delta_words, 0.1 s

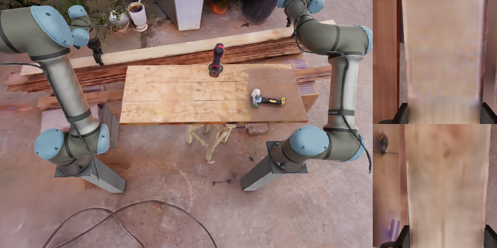R 679 950 1154, 0 100 -1, -20 1 98, 82. L -507 947 909, 1 100 -1, -20 1 98, 82. Camera 1667, 0 89 45, 100 0 0

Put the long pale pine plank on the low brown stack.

R up 6 away 1 tipaway 0 close 40 L up 1 away 1 tipaway 0 close 41
